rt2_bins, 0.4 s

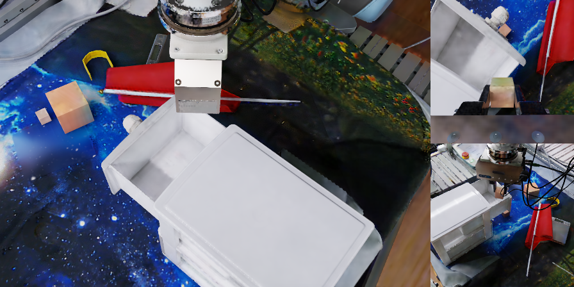R 484 100 243, 0 0 -100, -81 -58 0, 30. Camera 775 327 754, -41 -28 -87, -61 79 4

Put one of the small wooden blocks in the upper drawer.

0 141 130 116 128 129 91 213
